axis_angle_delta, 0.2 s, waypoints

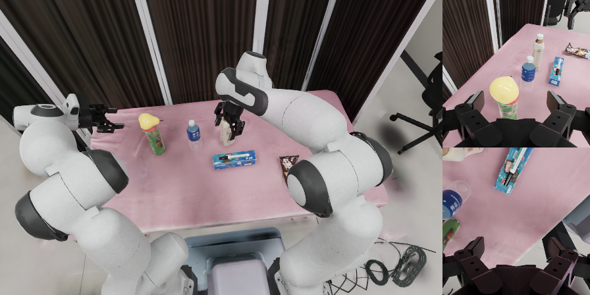R 499 -1 299, -22 35 -91, -85 -53 0, 85. L 571 414 340, 38 -76 -53, -89 -45 1, 85. Camera -140 29 1135, 56 -1 -83, -7 -100 -3

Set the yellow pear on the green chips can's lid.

done
